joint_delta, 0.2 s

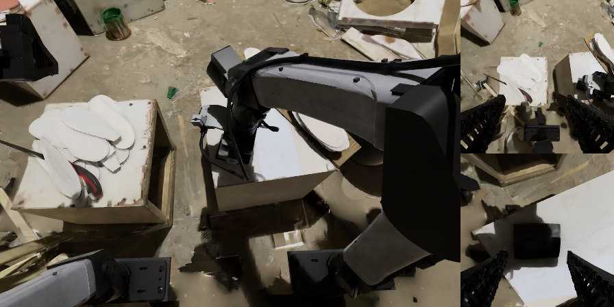R joints 34 107 71 -49 -5 -42, 285 -24 32, 2 12 -99, 97 -25 -1, 90. L joints 13 76 98 -84 7 10, 274 274 307, 47 -1 -88, 1 -100 2, 94. Camera 43 7 545, 39 -3 -92, -4 -100 2

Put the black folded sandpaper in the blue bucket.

R502512491523499513499
